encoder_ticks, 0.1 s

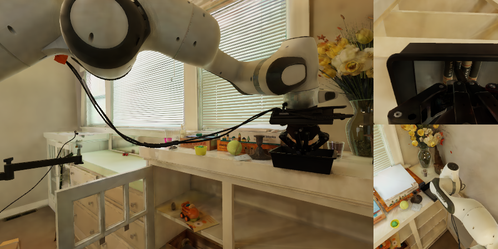R joints -21 55 5 -50 6 122 -32, 826 -238 35, 31 6 -95, -21 98 0, 0. Camera 197 -453 164, 62 78 -3, 78 -62 -2
1814,2675,2099,1476,2116,3441,1684,0

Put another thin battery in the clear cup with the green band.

1816,2675,2097,1462,2113,3454,1685,0
